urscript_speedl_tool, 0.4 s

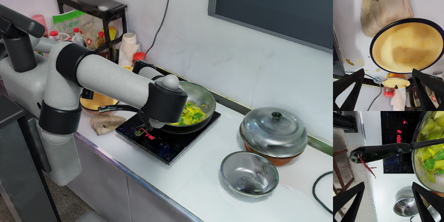R -24 730 820, 0 100 0, 64 0 77, 89. L -271 796 1099, 16 94 30, -95 6 32, 90. Camera 949, 1 64 77, 100 -1 0

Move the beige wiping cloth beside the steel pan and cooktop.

speedl(in_tool([0.000, 0.000, 0.000, 0.00, 0.00, 0.00]), a=5) # right
rq_move(2) # right
speedl(in_tool([0.090, 0.031, 0.011, -0.08, 0.03, 0.05]), a=5) # left
rq_move(1) # left
